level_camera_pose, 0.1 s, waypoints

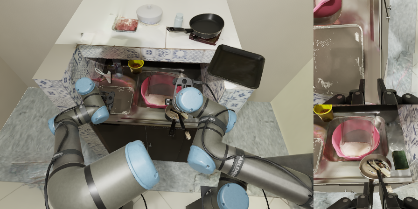R 110 675 474, 4 83 56, 100 0 -7, 19. L -293 848 556, 2 97 26, -7 26 -96, 22. Camera 1018, 1 82 57, 100 -1 0
R528669368504583556600500493019 L427712389502597526493526404022

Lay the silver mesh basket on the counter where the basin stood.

done
